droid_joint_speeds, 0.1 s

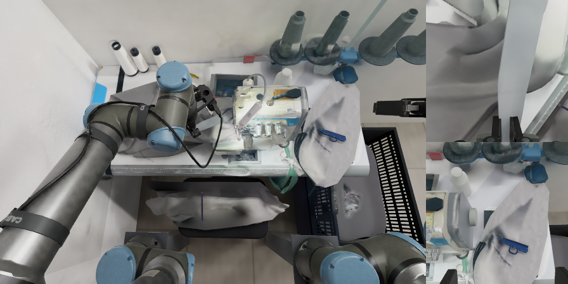R joints -73 -55 -111 -78 84 15, 374 -367 592, 47 0 -88, 0 -100 0, 88. L joints -96 -90 -116 -65 92 52, 432 129 333, 0 0 -100, -85 -53 0, 11. Camera 146 7 1041, 32 6 -95, 1 -100 -6

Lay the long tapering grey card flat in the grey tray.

[0.00, 0.00, 0.00, 0.00, 0.00, 0.00, 0.00, 0.01, -0.61, 0.56, 0.07, 0.00, 0.41, 1.00]
